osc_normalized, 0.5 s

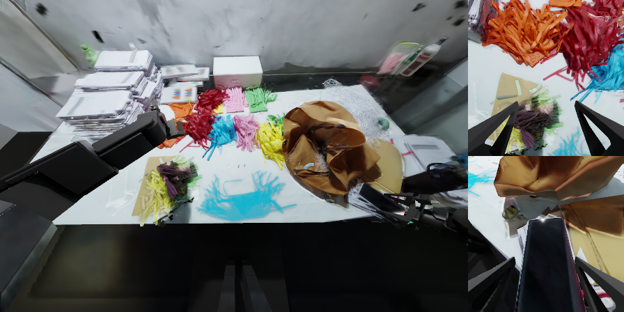R 316 -613 55, 56 54 -63, 68 -73 -2, 97. L 581 317 164, 31 13 -94, 38 -92 0, 98. Base. Camera 218 27 641, 49 0 -87, 0 -100 0

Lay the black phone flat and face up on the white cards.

[0.004, 0.022, 0.000, 0.003, -0.010, 0.005, -1.00, 0.000, 0.000, 0.000, 0.000, 0.000, 0.000, -1.00, 0.000, 0.000, 0.000]
